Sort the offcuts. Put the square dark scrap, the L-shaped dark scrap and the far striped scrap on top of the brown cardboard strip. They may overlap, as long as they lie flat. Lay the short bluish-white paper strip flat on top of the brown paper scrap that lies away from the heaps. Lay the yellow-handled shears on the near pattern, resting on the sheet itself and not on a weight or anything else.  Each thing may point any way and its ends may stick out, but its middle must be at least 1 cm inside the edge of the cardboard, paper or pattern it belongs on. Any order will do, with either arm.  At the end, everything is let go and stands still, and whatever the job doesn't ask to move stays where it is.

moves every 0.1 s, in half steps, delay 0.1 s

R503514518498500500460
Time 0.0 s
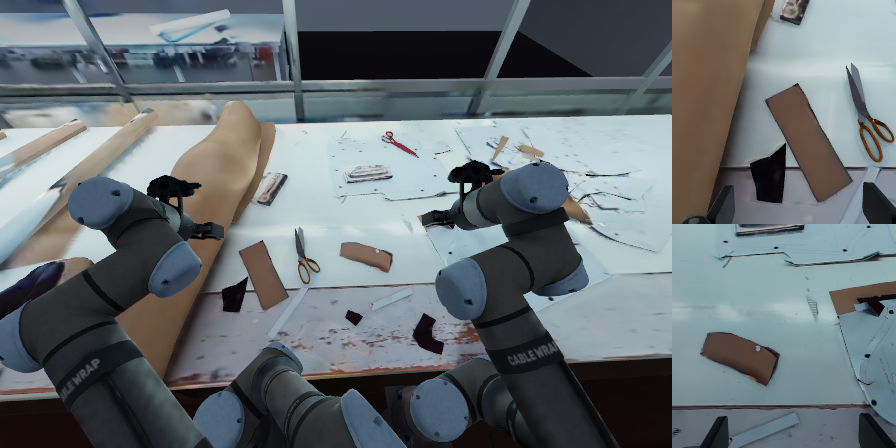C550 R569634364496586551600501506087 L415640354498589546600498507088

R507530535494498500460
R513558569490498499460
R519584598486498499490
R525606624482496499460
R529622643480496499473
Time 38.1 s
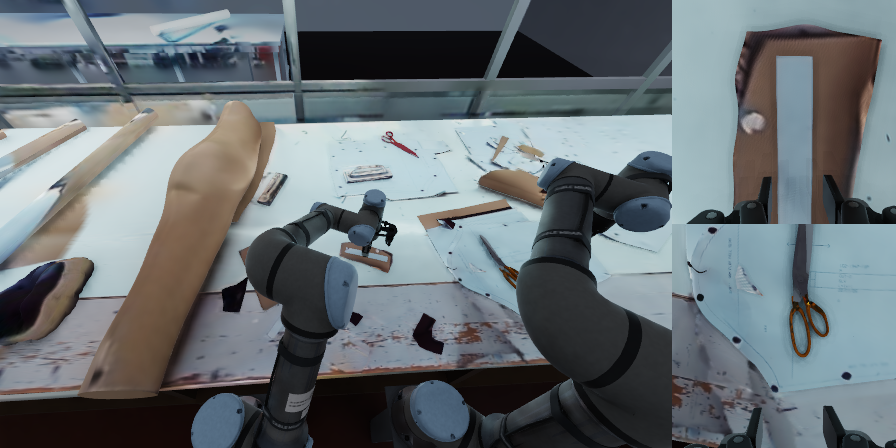C550 R672668368500600500596500527045 L533736409500600499475499403039

L593424377500456500500
L614450348500438500517
L625472329500424500517
L630486319500412500517
L634492315502404500517
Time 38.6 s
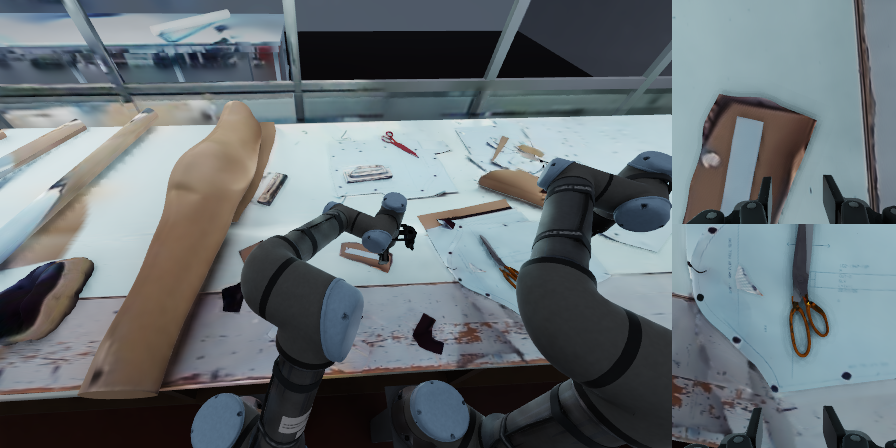C550 R672668368500600500596500527045 L549725388500600499504499400048

L634496313502398500509
L636496312502394500500
L632498315500396500500
L630498317500400500500
L619498334500408500500
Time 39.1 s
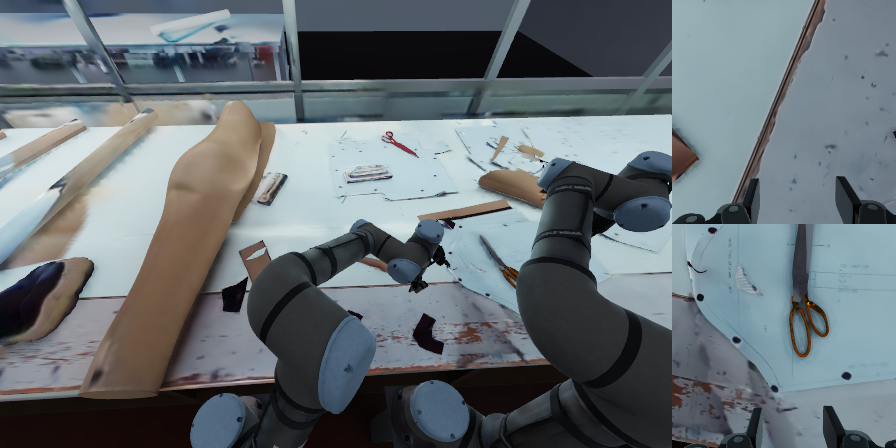C550 R672668368500600500596500527045 L569725361500600500555500416056

L605498351500418500500
L585498382500436500500
L567498409500452500500
L543500439500468500500
L527500464500482500500
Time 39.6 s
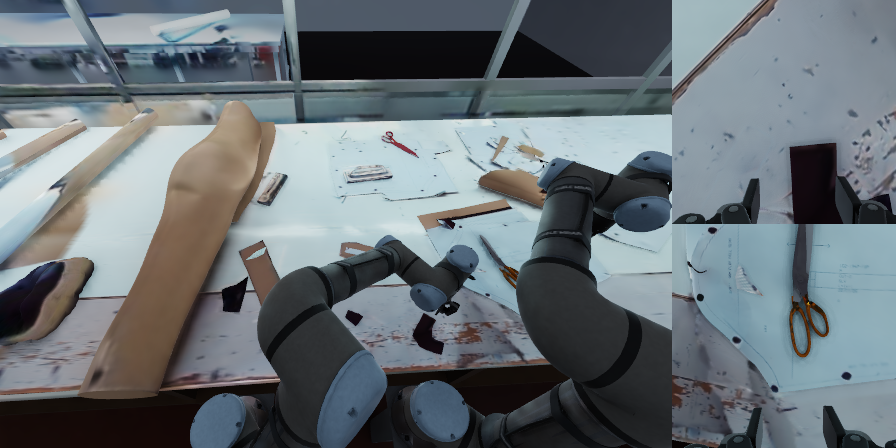C550 R672668368500600500596500527045 L583725342500600500581500441056

L513500481500490500500
L507500490
L504500494
L502500496
hold
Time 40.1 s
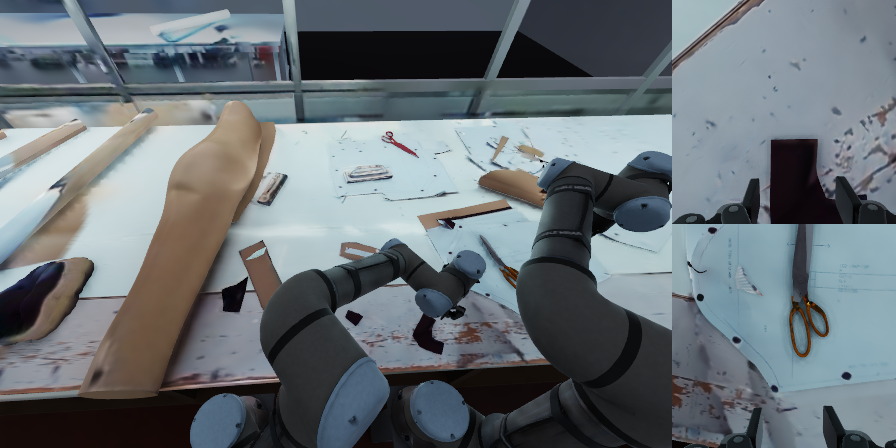C550 R672668368500600500596500527045 L584725340500600500583500445056

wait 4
L500524502
L500548502
L500572502
L498592502
L498588502
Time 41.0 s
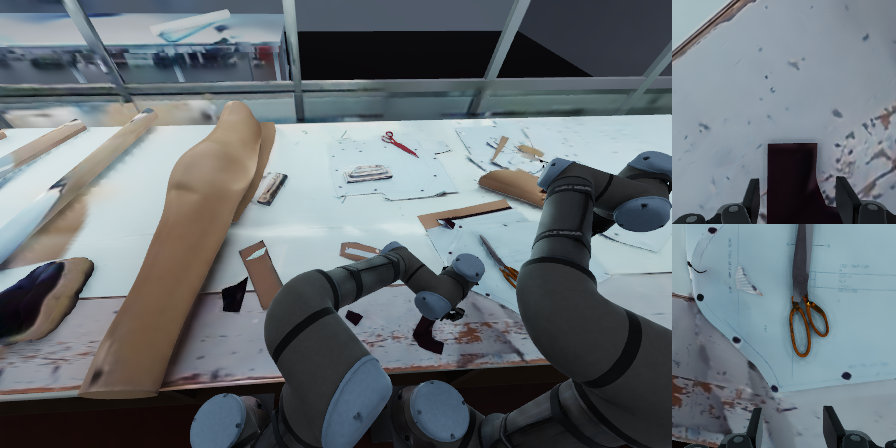C550 R672668368500600500596500527045 L585730339500600500583500445056

L498580502
L498562500
L498548500
L498534500
L498524500
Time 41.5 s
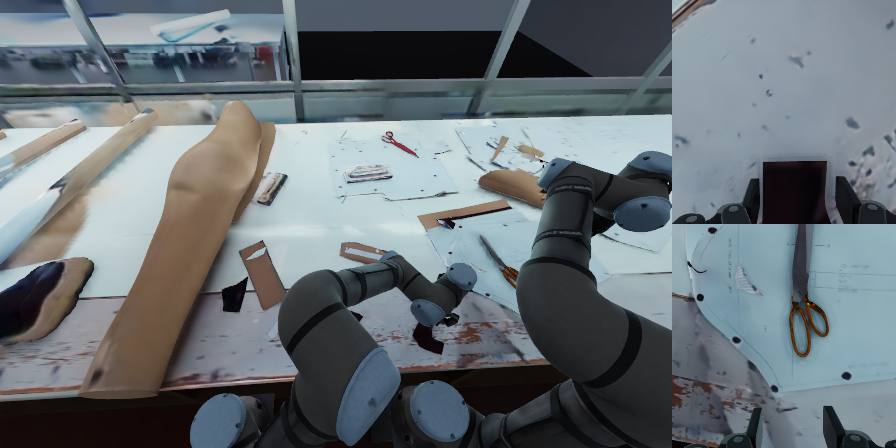C550 R672668368500600500596500527045 L585740339500600500583500445056

L498518500
L498512500
L498510500
L498508500
L498506500
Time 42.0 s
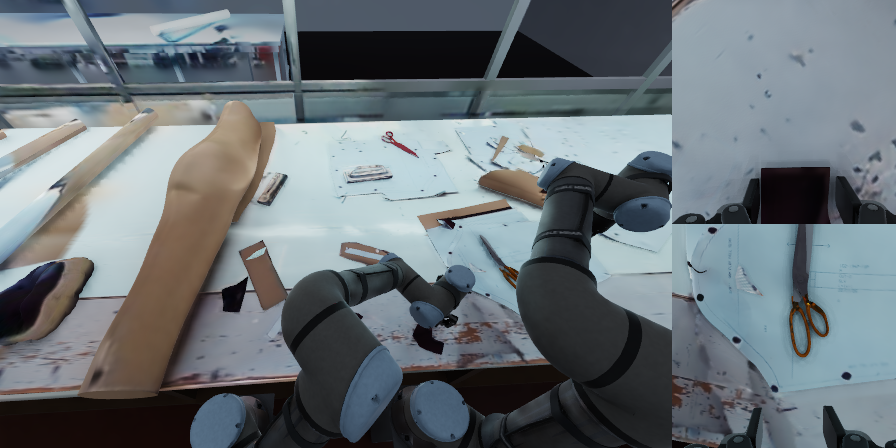C550 R672668368500600500596500527045 L585742339500600500583500445056

L498504500
L496504500
L496504500
L496504500
L496504500
L496504500
L496504500
L496504500
L496504500
L496504500
L496504500
L496504500
L496502500
L496500500
L496498500
L496496500
L496496500500498500486
L496496500500498500486
L498480502500498500486
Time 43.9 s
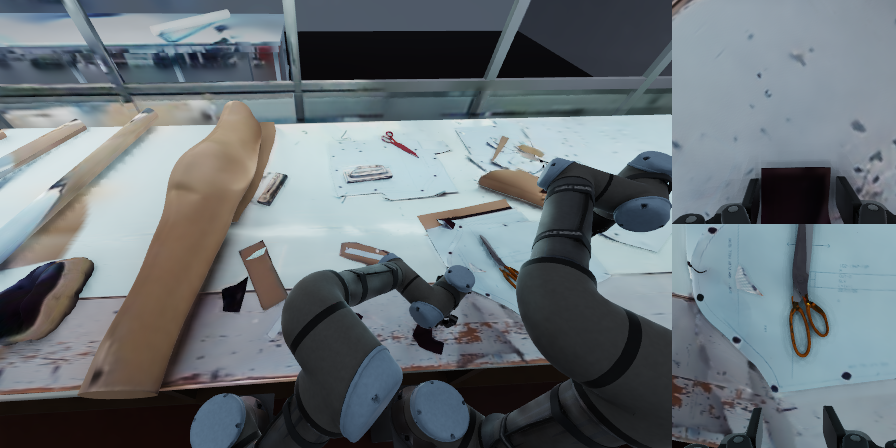C550 R672668368500600500596500527045 L585742339500600500583500445057

L498464502
L500430500500500500493
L502396502
L494368504
L488350505
